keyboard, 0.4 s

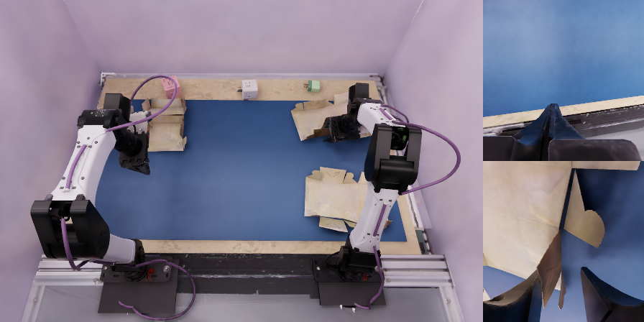R 307 925 620, -7 95 31, 18 32 -93, 36. L -270 799 415, 17 97 19, 98 -17 0, 0. Camera 959, 0 88 48, 100 0 0

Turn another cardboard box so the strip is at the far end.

R> x36
